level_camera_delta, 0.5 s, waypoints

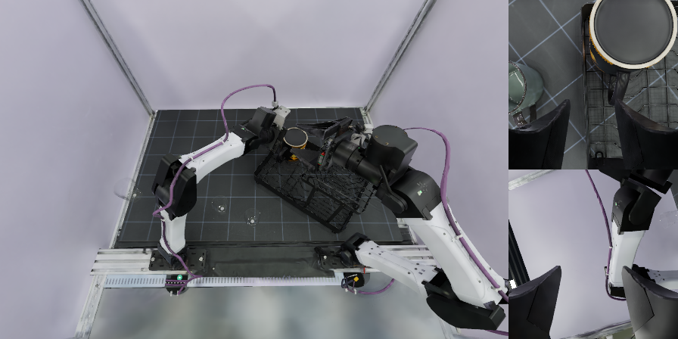R 100 414 323, -68 19 71, -8 94 -33, 63. L 63 692 525, 48 65 59, 78 0 -62, 46. Camera 856, -2 87 50, 100 2 0

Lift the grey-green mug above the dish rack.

R500500500500500500501 L374517598481438506494
